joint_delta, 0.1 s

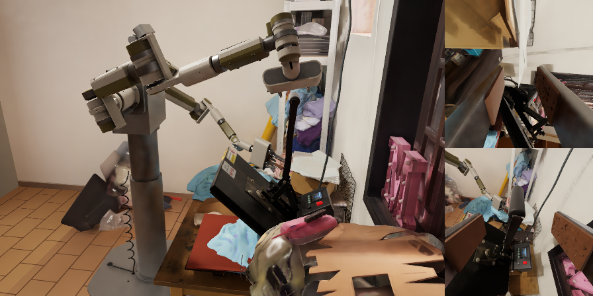R joints 22 55 -20 -28 -106 93, 641 -423 709, 15 89 -43, 98 -6 21, 75. L joints 39 58 -77 70 22 133, 658 102 247, 81 -56 -20, 17 -10 98, 35. Camera 532 -1494 905, -10 93 -34, 99 10 0

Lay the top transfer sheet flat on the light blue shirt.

R500500500500500500499 L497515519507497495499
